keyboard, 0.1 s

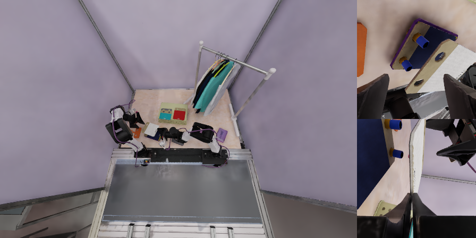R -206 869 357, -96 21 18, -20 -98 6, 4. L -371 854 402, 48 87 15, 82 -50 27, 72. Camera 962, -3 88 47, 100 3 0

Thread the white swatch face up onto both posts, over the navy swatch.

R> f2 s1 x4
